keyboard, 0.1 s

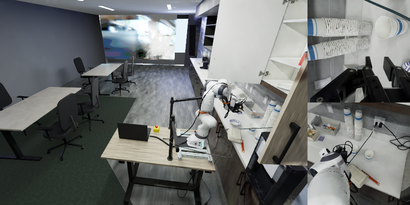R 1073 890 1505, 85 53 -4, -53 85 0, 25. Camera 1191, 0 46 89, 100 0 0

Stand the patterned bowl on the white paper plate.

> a2 f8 w2
